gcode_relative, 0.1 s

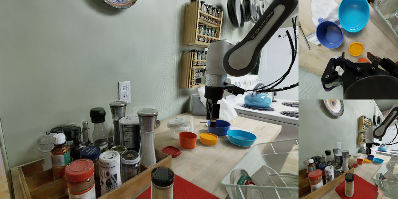R 401 113 87, 2 0 -100, -62 78 -1, 87. Camera 79 774 332, 73 -66 -20, -67 -74 1

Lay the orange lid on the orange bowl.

G91 G1 X0.2 Y0.1 Z-0.5 A-0.2 B0.0 C0.3 S87.4
